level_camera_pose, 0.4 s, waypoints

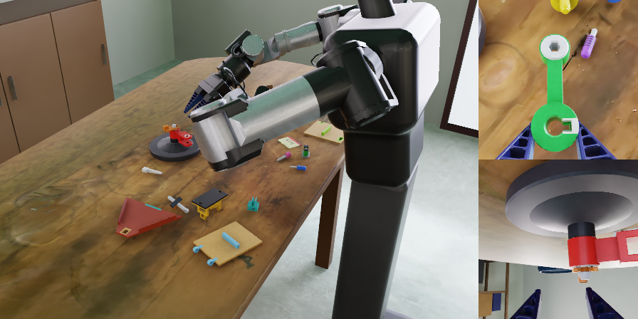R -157 684 1423, -69 63 -36, 46 -1 -89, 35. L -15 731 1291, -13 70 70, 98 0 19, 32. Camera 788, 0 51 86, 100 0 0
R461671606431563464546499411035 L496683573487570570598500519032

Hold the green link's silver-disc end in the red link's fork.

R461671606431563465545500411036 L477680559484570570598500522000
